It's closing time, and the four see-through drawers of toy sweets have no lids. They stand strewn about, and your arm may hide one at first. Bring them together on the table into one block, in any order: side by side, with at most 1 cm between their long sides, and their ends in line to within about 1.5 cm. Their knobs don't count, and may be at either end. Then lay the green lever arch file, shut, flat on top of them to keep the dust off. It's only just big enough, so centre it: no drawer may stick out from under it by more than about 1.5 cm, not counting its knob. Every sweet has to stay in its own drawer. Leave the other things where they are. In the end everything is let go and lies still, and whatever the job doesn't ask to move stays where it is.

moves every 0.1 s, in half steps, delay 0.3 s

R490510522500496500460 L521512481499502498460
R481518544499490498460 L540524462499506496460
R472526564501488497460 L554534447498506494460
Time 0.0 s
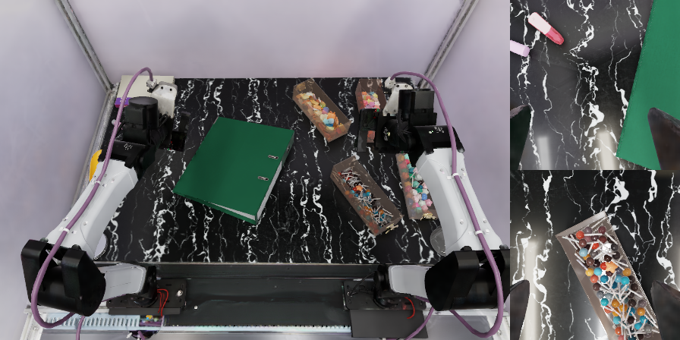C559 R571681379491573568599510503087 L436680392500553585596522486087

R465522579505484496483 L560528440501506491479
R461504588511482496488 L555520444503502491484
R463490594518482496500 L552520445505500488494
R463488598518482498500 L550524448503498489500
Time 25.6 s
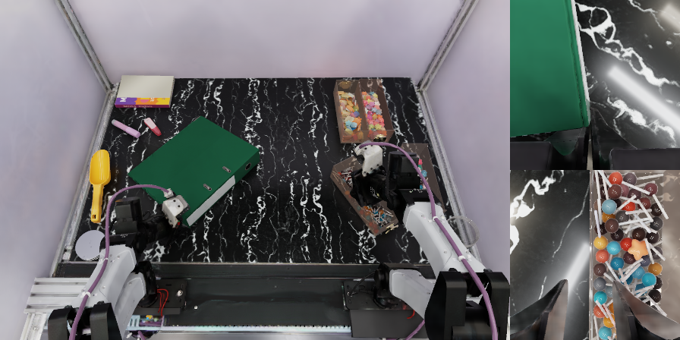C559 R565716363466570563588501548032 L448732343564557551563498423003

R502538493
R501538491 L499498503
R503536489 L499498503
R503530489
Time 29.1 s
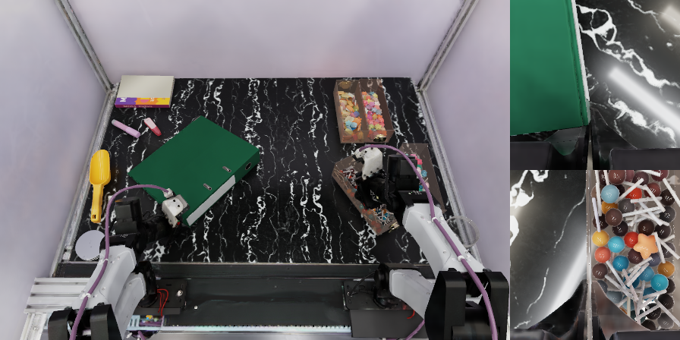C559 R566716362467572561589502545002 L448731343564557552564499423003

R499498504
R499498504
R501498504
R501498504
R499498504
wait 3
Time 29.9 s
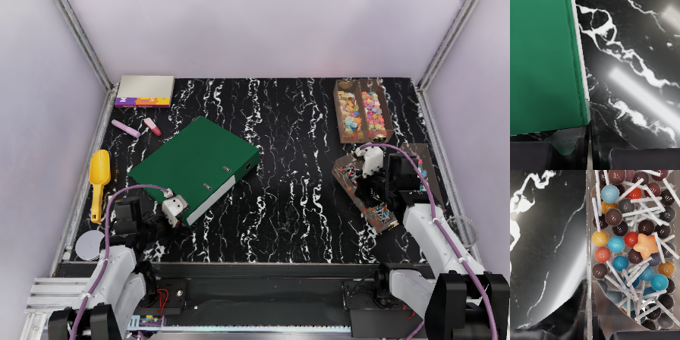C559 R566715362466571562589502546002 L448731343564557552564499423003

hold
hold
R482502521500508500499
R461502542500518500499
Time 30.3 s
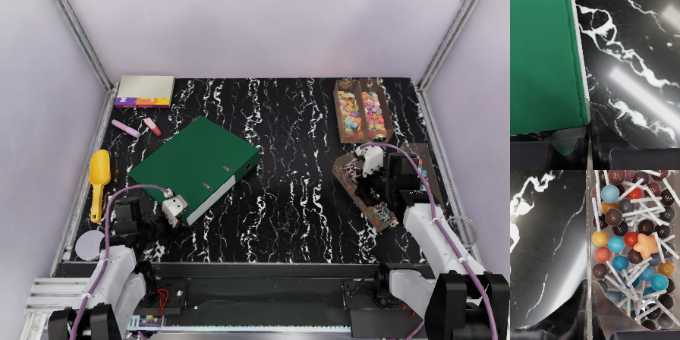C559 R566715362466571562589502546002 L448731343564557552564499423003

R448502559500526500499
R448498572502536499499
R456492579504546499499
R463490581506550498499
R462490582506550500499
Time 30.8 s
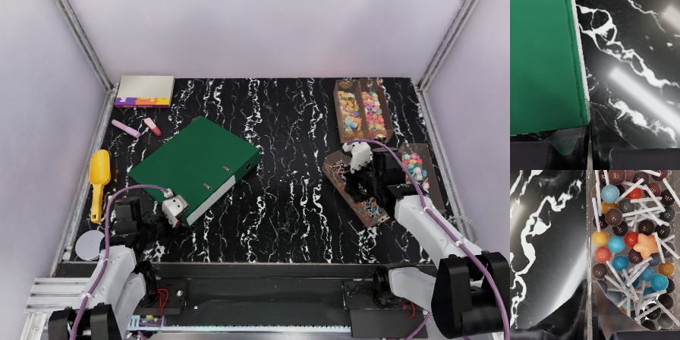C559 R556717368467572561589503545002 L448731343564557552564499423003

R463492579506552500499
R465494574506550498499
R466494576506550498499
R470496575506548498499
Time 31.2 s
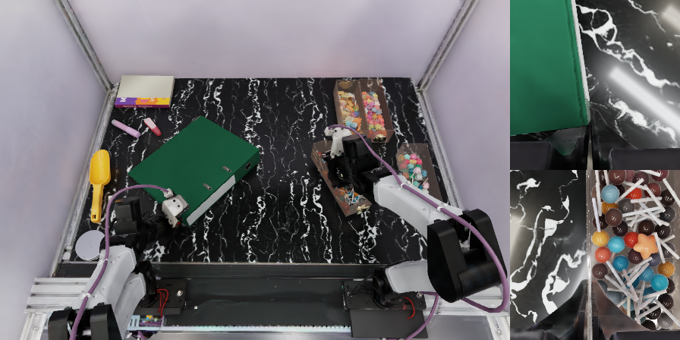C559 R546716379476572565595502532002 L448731343564557552564499423003

R474496576505548496499
R487500578505542496499
R499502580503538495499
R510506575500534494499
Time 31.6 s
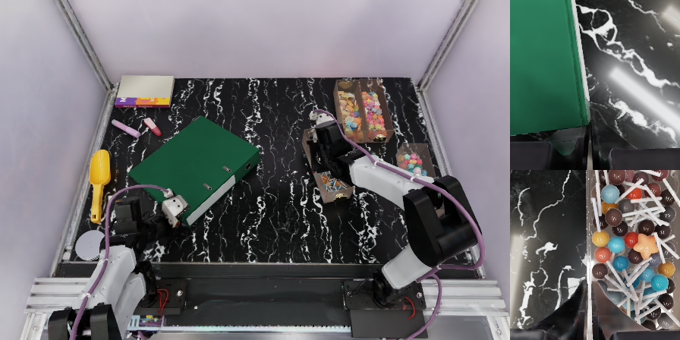C559 R537716392486571569598503517002 L448731343564557552564499423003

R522510575498528492499
R532512574497522490499
R543514572497520490499
R552514576495518491499
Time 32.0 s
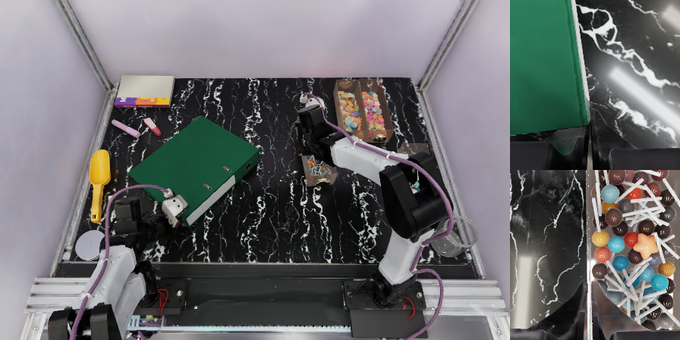C559 R531716407491569571600505507002 L448731343564557552564499423003

R550514576494514489499
R543512574494510489499
R538514572494506489499
R537516568493504492499
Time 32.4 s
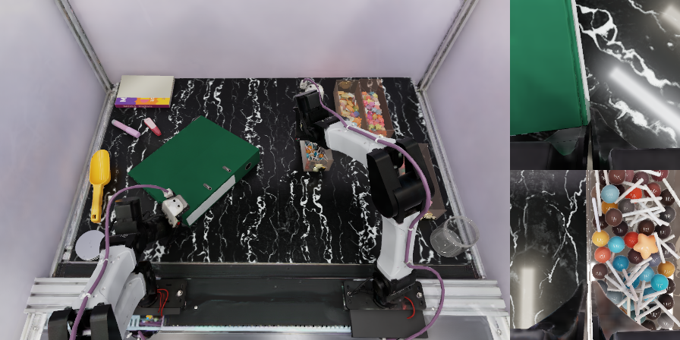C559 R534717420496569572600505502002 L448731343564557552564499423003

R537516562491504492499
R534514539491504492499
R532514527491504492499
R527512519491504492499
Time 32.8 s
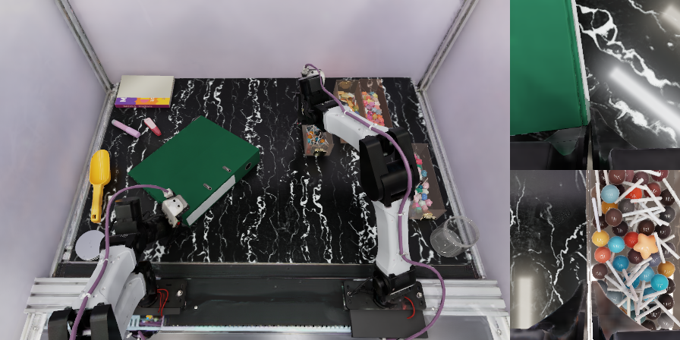C559 R536718435496568573600504501002 L448731343564557552564499423003

R524510522491504492499
R526510521493506492499
R530512515493506492499
R532512508491506492499
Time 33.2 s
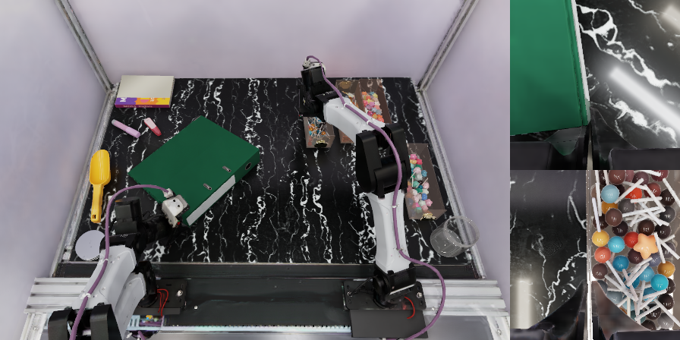C559 R537718441496569573600504501002 L448731343564557552564499423003

R529512505491506492499
R527508506494506494499
R527508506494506494499
R527508504494506494499
